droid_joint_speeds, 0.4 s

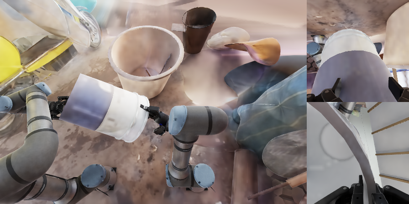R joints 88 -68 129 -310 -37 341, 321 35 404, 23 79 56, -4 -57 82, 8. L joints 126 -86 95 -41 -148 -23, 340 434 367, 13 -95 -28, 99 11 9, 88. Camera -88 -49 1058, 56 2 -83, 0 -100 -2

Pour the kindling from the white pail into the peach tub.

[0.08, 0.21, -0.03, 0.06, 0.15, -0.27, 1.00, 0.05, 0.38, 0.07, -0.07, 0.08, 0.23, 0.00]
